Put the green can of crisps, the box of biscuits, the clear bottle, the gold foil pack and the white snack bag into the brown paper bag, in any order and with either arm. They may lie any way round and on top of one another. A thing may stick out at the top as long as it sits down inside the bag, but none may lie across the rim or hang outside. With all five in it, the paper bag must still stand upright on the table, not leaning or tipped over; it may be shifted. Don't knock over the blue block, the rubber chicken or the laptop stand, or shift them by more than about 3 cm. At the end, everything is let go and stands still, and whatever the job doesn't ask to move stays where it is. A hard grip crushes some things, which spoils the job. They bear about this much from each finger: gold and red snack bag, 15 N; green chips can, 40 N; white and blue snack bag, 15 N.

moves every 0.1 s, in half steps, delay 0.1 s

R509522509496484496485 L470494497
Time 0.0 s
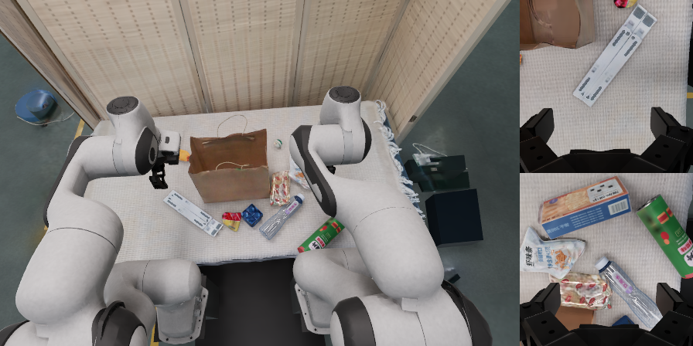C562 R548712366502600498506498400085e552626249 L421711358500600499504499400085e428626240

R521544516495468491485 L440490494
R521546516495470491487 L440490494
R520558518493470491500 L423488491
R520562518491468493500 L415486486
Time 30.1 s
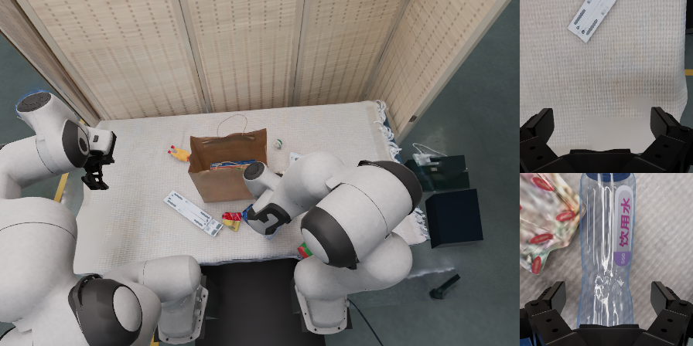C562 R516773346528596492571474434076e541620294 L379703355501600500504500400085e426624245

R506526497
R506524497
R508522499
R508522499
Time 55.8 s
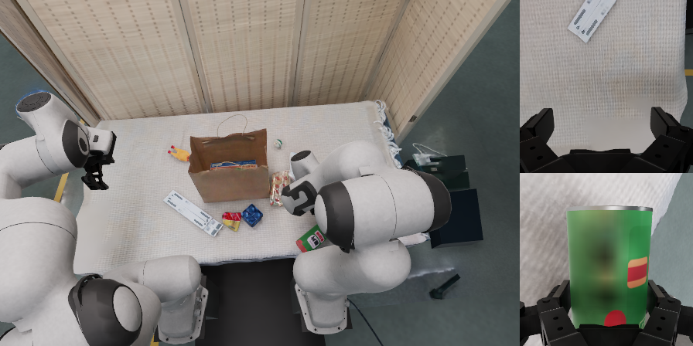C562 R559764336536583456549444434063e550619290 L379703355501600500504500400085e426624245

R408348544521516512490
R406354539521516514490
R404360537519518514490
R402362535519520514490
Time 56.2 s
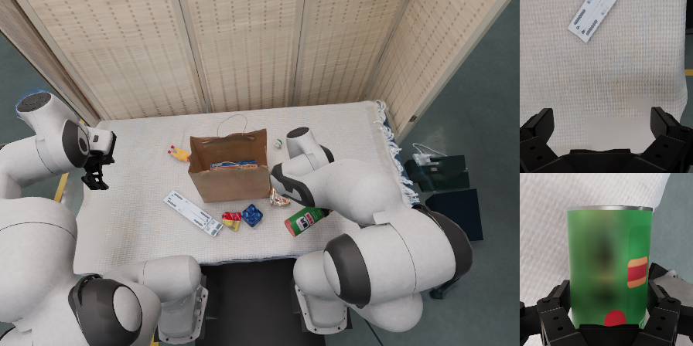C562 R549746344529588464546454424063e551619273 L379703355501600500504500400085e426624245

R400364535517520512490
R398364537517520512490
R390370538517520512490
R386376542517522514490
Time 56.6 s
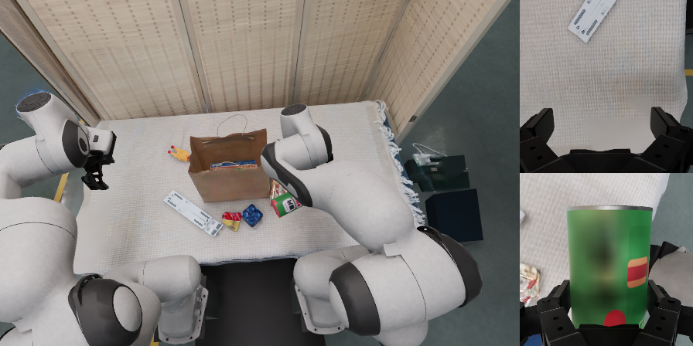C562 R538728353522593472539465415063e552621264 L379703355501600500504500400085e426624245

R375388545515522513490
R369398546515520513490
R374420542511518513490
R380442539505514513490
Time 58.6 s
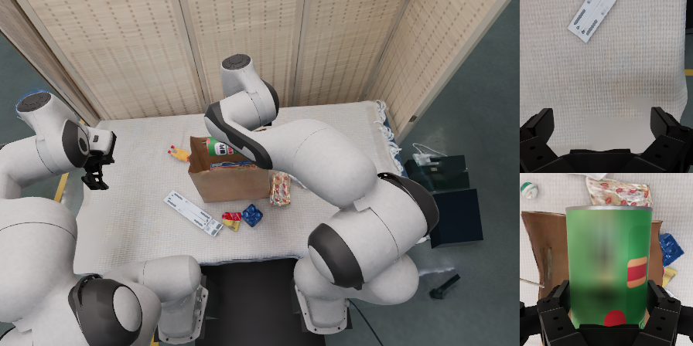C562 R486706386503600499509498400063e544619285 L379703355501600500504500400085e426624245

R448492501500500504490
R450492501
R452494502502500504490
R454492502
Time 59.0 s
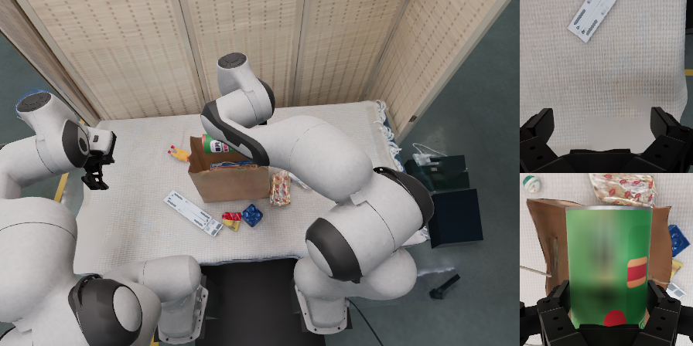C562 R482706388501600499507499400063e543619288 L379703355501600500504500400085e426624245

R458492498
R464492495
R469492493
R471492491
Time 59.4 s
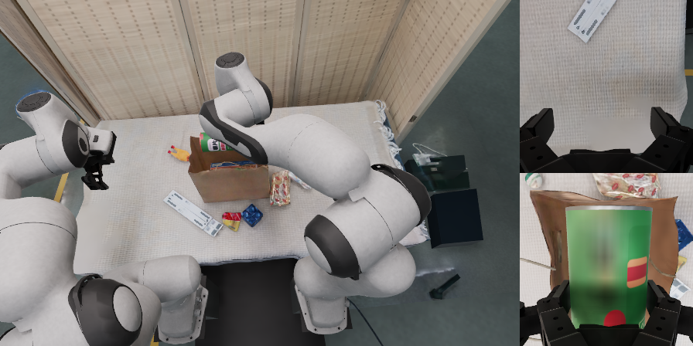C562 R481707389500600500507500400063e543619289 L379703355501600500504500400085e426624245

R471490491
R471490491
R475492492
R485494493
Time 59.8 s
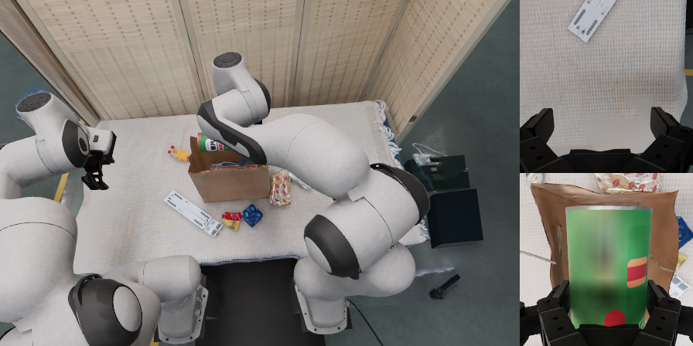C562 R478706389500600500508500400063e542619290 L379703355501600500504500400085e426624245

R494498495
R502500498
R506500499
R506500499
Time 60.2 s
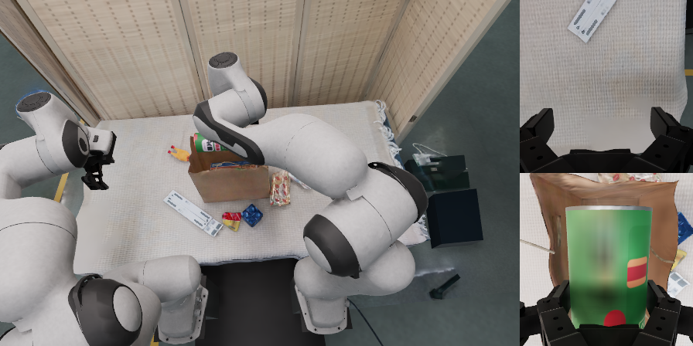C562 R476706388500600500508500400063e542619290 L379703355501600500504500400085e426624245

R506498499
R506498501
R504498500
R504498500
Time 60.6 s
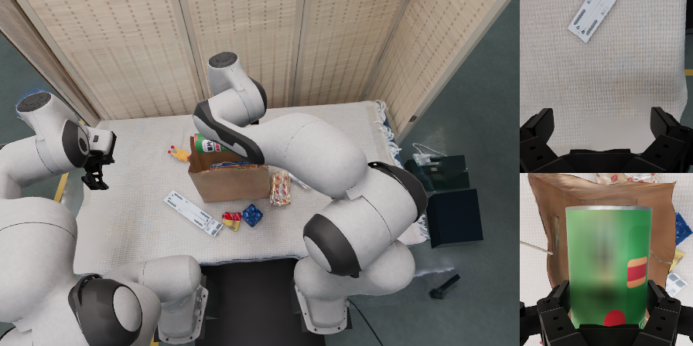C562 R477706388500600499508499400063e542619290 L379703355501600500504500400085e426624245

R504498500
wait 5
R500528498
R502558500
R500586500
R500608502
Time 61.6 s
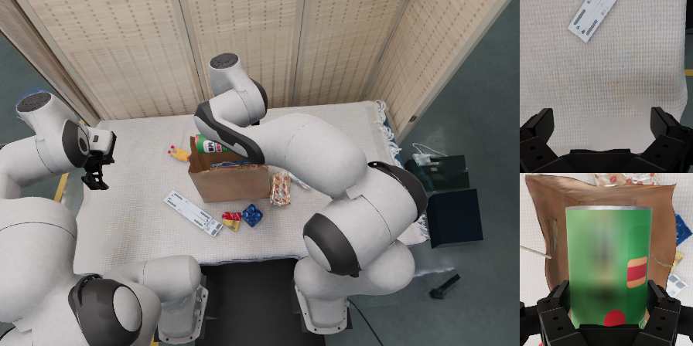C562 R477708388501600499508499400063e542619291 L379703355501600500504500400085e426624245

R498612502
R494612501
R492608501
R490602499
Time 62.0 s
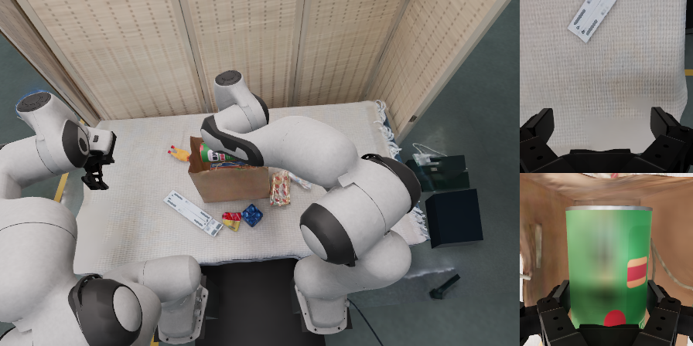C562 R478725389501600498508498400063e541620296 L379703355501600500504500400085e426624245

R490604497
R490604497
R490602497
R490596497
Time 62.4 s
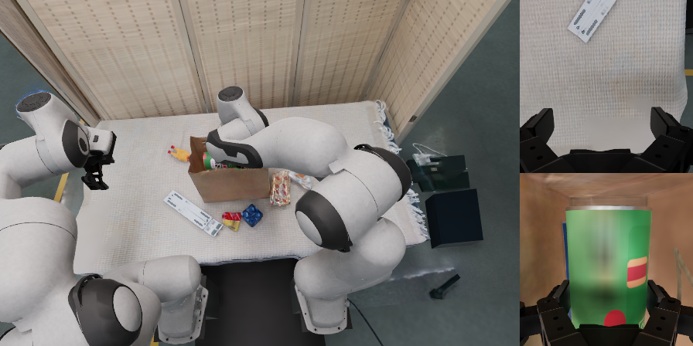C562 R478739389501600498508498400063e539622303 L379703355501600500504500400085e426624245

R490584497
R488570497
R490556497
R490546497
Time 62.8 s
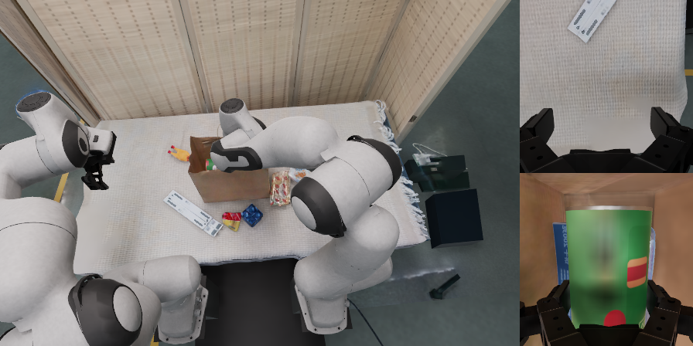C562 R478749389501600498509498400063e538624309 L379703355501600500504500400085e426624245

R492538495
R492534495
R492532495
R492532497
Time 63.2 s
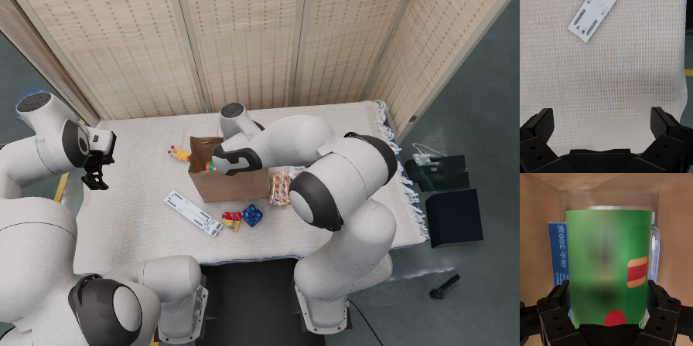C562 R478753389501600498509498400063e537625312 L379703355501600500504500400085e426624245

R492532497
R494530497
R494524495
R494518495
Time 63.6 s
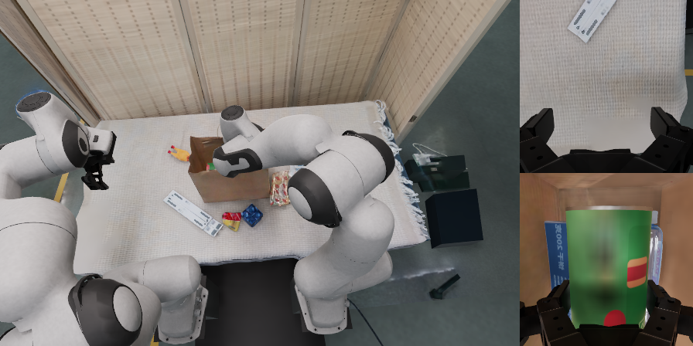C562 R478756389501600498509498400063e537626313 L379703355501600500504500400085e426624245

R494514497
R494512497
R494512497
R496510496
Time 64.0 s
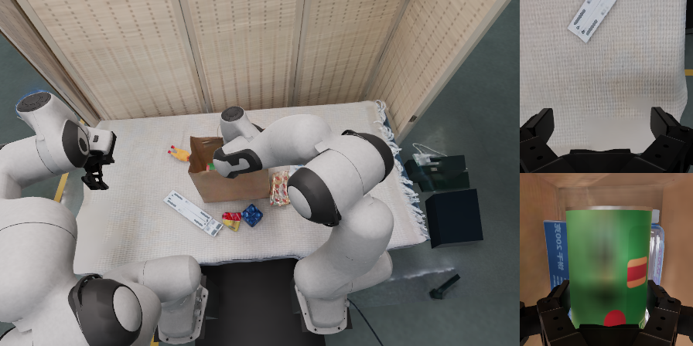C562 R477757389501600499508499400063e536626314 L379703355501600500504500400085e426624245

R498508496
R500504498
hold
hold
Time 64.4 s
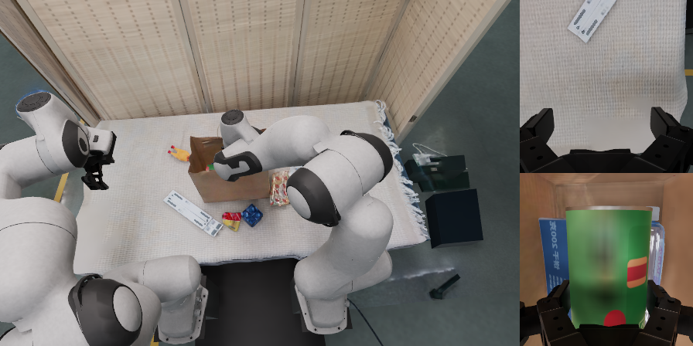C562 R477758388500600499508499400063e536626314 L379703355501600500504500400085e426624245

hold
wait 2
R500498502500502500514
R500498502500502500509
R500498502500500500509
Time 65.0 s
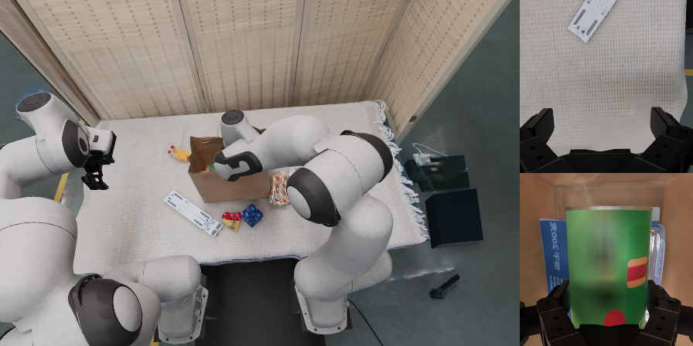C562 R477758388500600499508499400072e536626314 L379703355501600500504500400085e426624245

hold
hold
hold
hold
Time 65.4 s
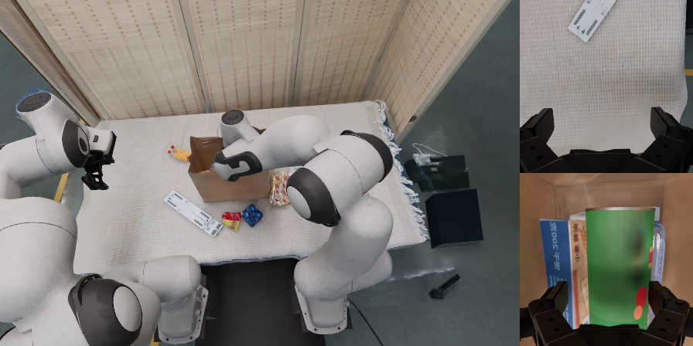C562 R477758389500600500508500400072e536625313 L379703355501600500504500400085e426624245

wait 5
R500468498
R500434498
R502388496
R503350492
R501326486
R500320482
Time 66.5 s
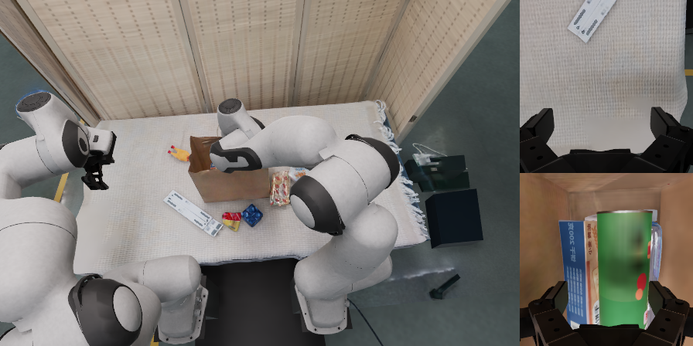C562 R477741391502600501507501400072e538623306 L379703355501600500504500400085e426624245

R510326477
R523338472
R547380470497492506500
R569418470497486508500
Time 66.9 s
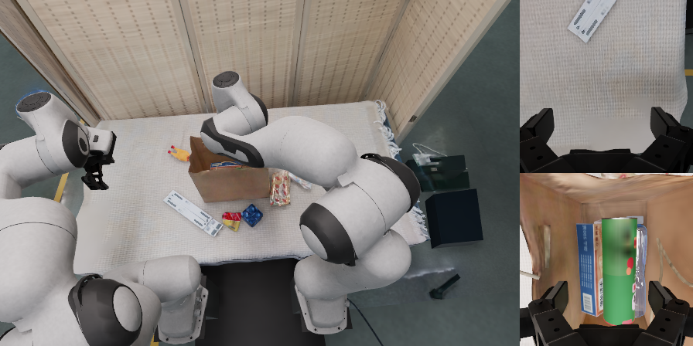C562 R480716390502600502508502400072e542620293 L379703355501600500504500400085e426624245

R583448470499480510500
R569474468497484510500
R574490463497482510500
R576498457499480510500
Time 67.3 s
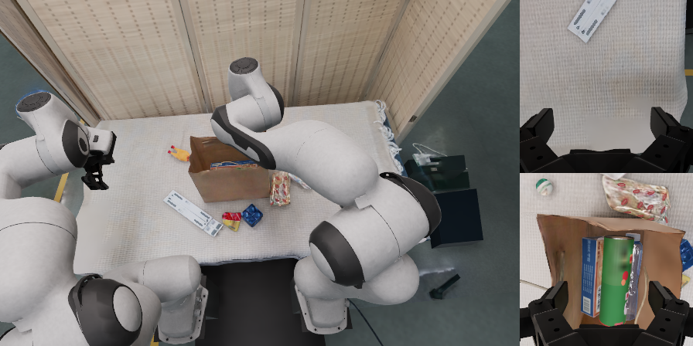C562 R491709390500600504517504402072e545619284 L379703355501600500504500400085e426624245

R586500456501476510500
R570498458501482510500
R570510460503480510500
R570522462505476513500
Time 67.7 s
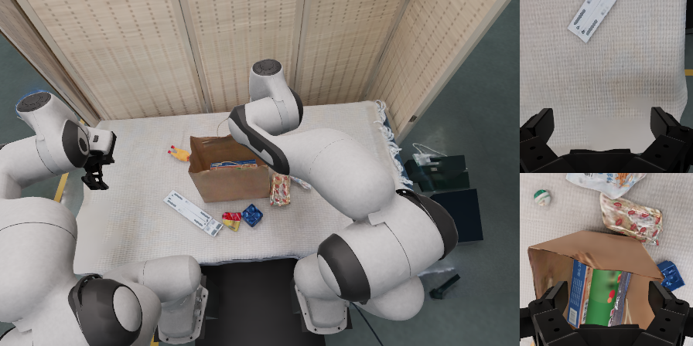C562 R503708387498600503527504404072e549619277 L379703355501600500504500400085e426624245

R574534465507474513500
R567548466508466517500
R559556467510458519500
R545566468512452519500
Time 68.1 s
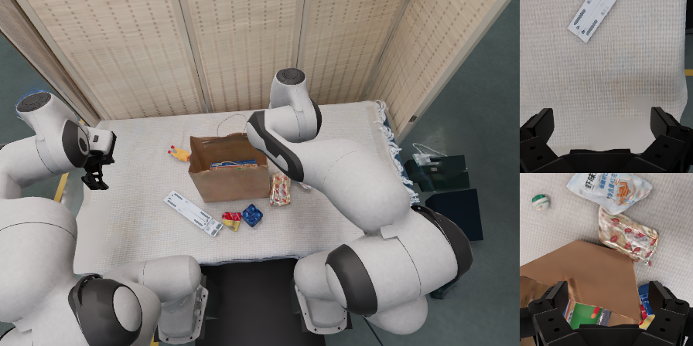C562 R515714386493600505543508410072e552619272 L379703355501600500504500400085e426624245

R531574469512450519500
R517578469512448521500
R509580473512448521500
R506582476514448521500
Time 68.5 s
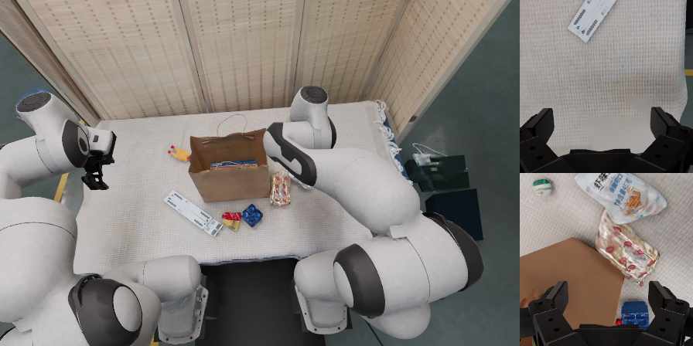C562 R521725384484598508565516426072e555619271 L379703355501600500504500400085e426624245

R506584480512448519500
R505588484512448519500
R505590488510448517500
R507592491510450517500
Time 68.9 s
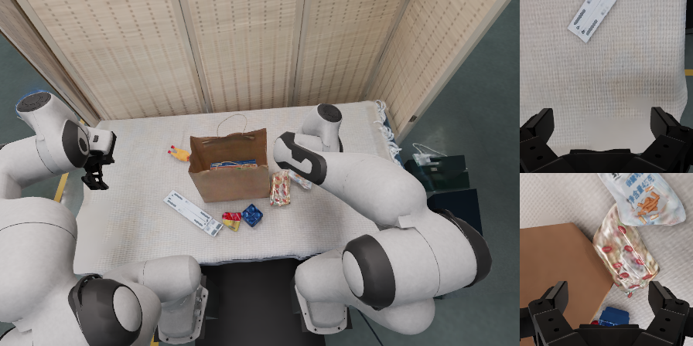C562 R523737381473596508581527448072e558619275 L379703355501600500504500400085e426624245

R509594493511450515500
R509590495511454513500
R508582497509458511500
R506570497509466509500
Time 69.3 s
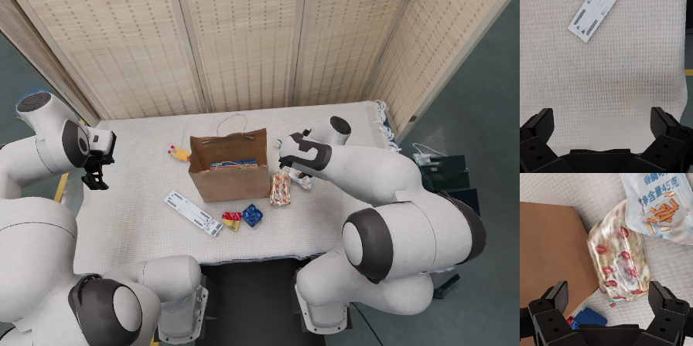C562 R525747380465594506589535469072e559619284 L379703355501600500504500400085e426624245

R500548500505478507500
R500536502505482507500
R497530506505484507500
R497528506505486507500
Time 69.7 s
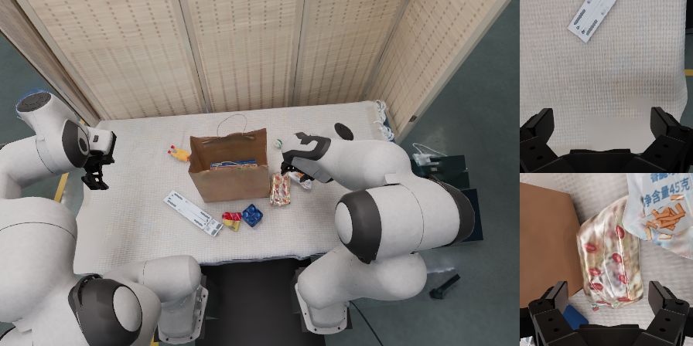C562 R527755379462592503591538484072e557619291 L379703355501600500504500400085e426624245

R500530504504488504500
R498530504502488504500
R498528504502488504500
R498528504501488506500
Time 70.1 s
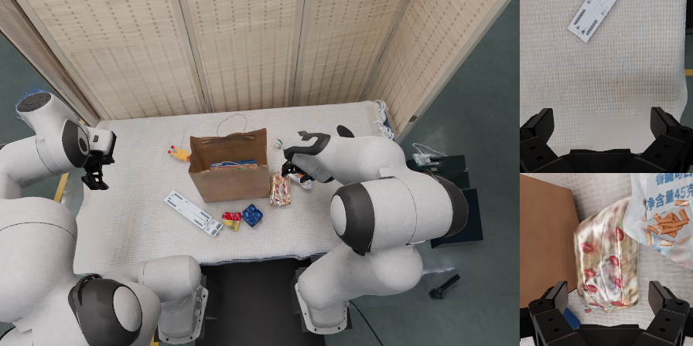C562 R528758379460592503591540491072e556619294 L379703355501600500504500400085e426624245

R496524504501490506500
R494518501499494506500
R492512501
R490508501
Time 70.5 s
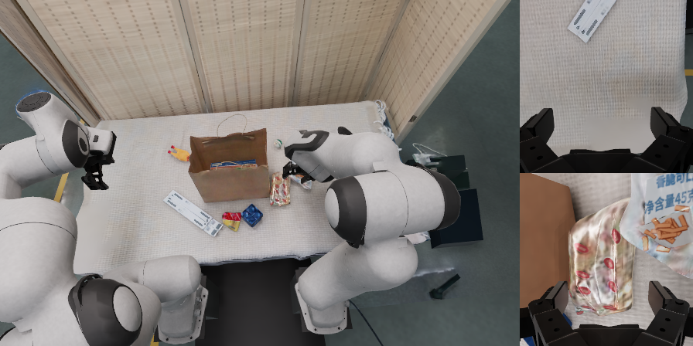C562 R529760380460592502592540496072e554620297 L379703355501600500504500400085e426624245

R490506501
R490506499
R492506499
R496506500
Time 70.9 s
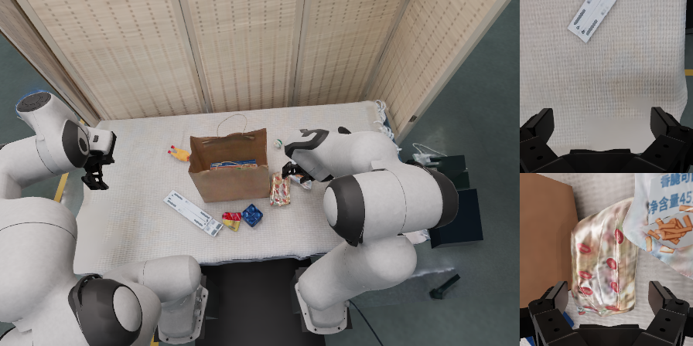C562 R528760380458591501591542496072e553620298 L379703355501600500504500400085e426624245

R498504500
hold
hold
hold
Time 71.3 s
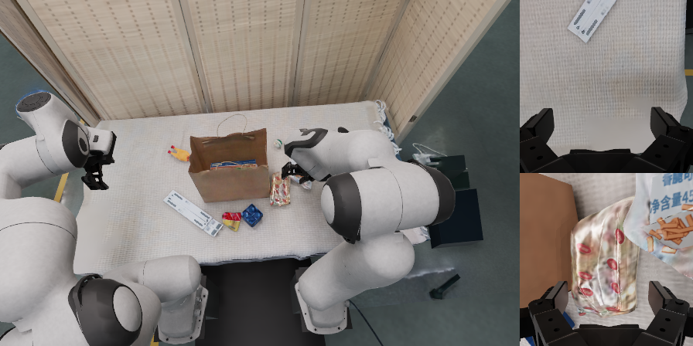C562 R527761380458591501591542496072e553620299 L379703355501600500504500400085e426624245

hold
R488522501500500500513
R474546502500500500513
R470566501500498498511
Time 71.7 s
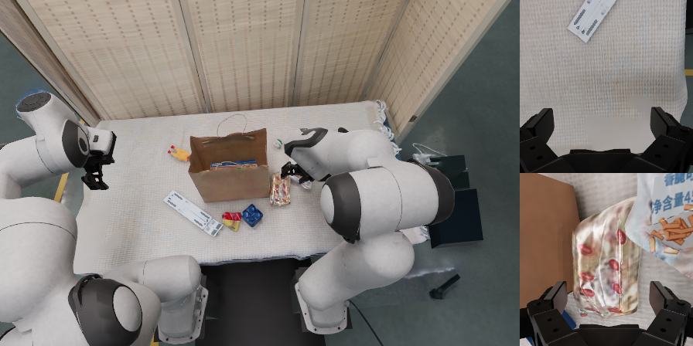C562 R526762380456590502590544495079e551620300 L379703355501600500504500400085e426624245

R472578503499498494500
R479576506499498490500
R489556507499498490500
R491544507501500492500
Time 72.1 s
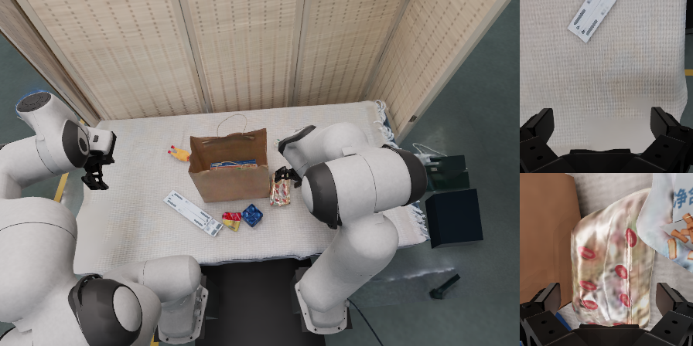C562 R521771379455589501589545496085e544623308 L379703355501600500504500400085e426624245

R493534507503500494500
R493528505
R496526504
R496524504503500494500
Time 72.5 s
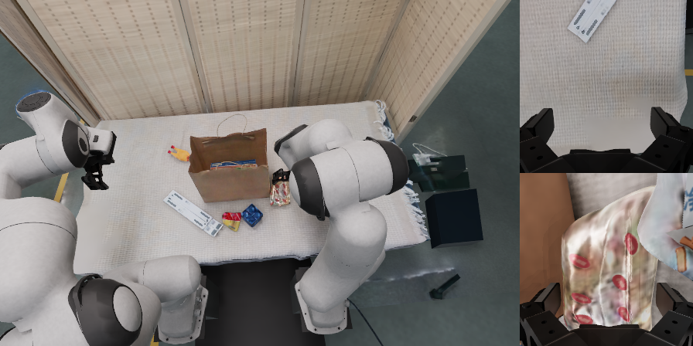C562 R519776380456590500590544496085e539625314 L379703355501600500504500400085e426624245

R496524504501502494500
R496524502501502494500
R496524502
R500520502503500494500
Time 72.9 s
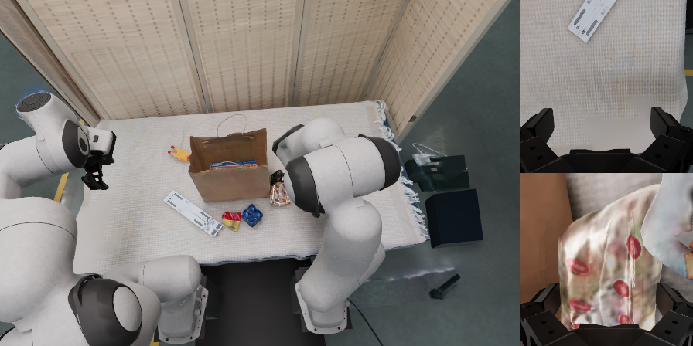C562 R518778380456590500590544496085e537627316 L379703355501600500504500400085e426624245

R502514502
R504510502
R504506500
R504504500
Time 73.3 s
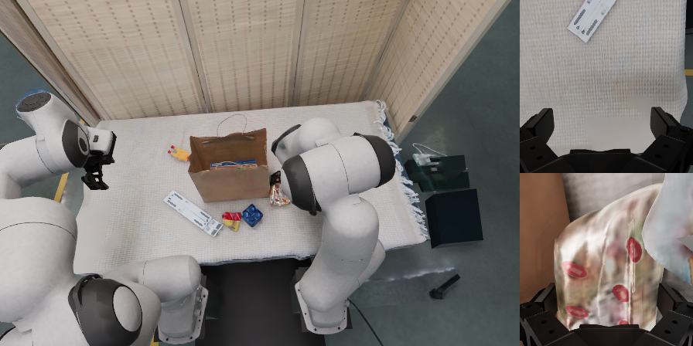C562 R517780380456590501590544496085e535628317 L379703355501600500504500400085e426624245

R504504500
R504504498
R504504498
R504502496
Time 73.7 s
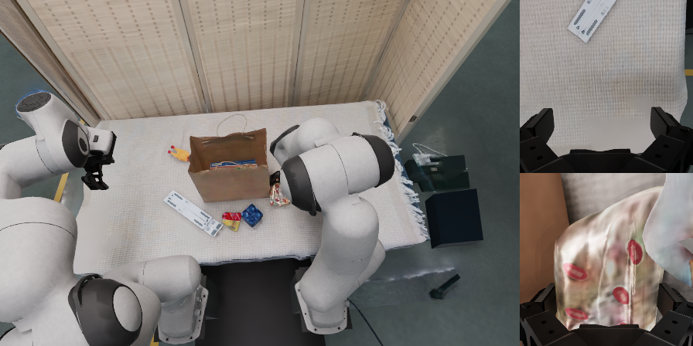C562 R517780381458591502591542497085e535628317 L379703355501600500504500400085e426624245

R504502496
R504500496
R502500498
hold
